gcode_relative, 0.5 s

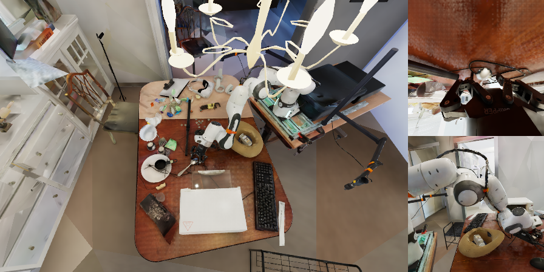R 818 55 10, 61 22 -76, -35 94 -1, 68. Camera 991 578 1195, -24 -49 -84, -90 43 0

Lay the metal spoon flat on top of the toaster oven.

G91 G1 X-0.1 Y-0.8 Z0.5 A0.0 B0.0 C0.0 S27.7
